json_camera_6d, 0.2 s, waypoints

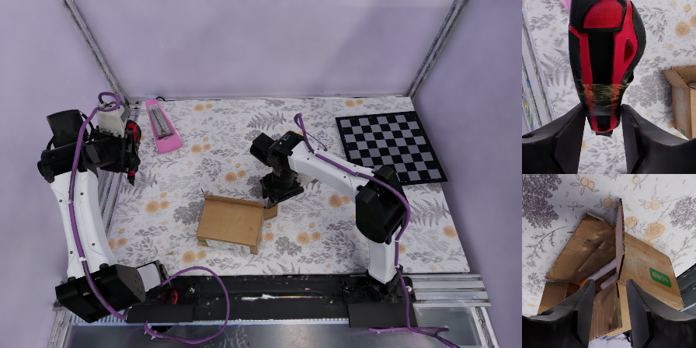R 26 77 931, 0 50 87, 42 79 -46, 33. L -341 -41 815, 19 -24 95, 97 19 -14, 33. Camera 958, -1 -51 -86
{"right": {"position": [0.026, 0.077, 0.931], "rotation": [0.909, -0.362, 0.206, 0.417, 0.786, -0.457], "gripper": 0.033}, "left": {"position": [-0.341, -0.041, 0.815], "rotation": [0.148, -0.951, -0.272, 0.971, 0.192, -0.140], "gripper": 0.033}}

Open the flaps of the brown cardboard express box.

{"right": {"position": [0.031, 0.098, 0.961], "rotation": [0.906, -0.365, 0.215, 0.424, 0.787, -0.448], "gripper": 0.033}, "left": {"position": [-0.340, -0.041, 0.815], "rotation": [0.148, -0.953, -0.265, 0.972, 0.190, -0.139], "gripper": 0.023}}
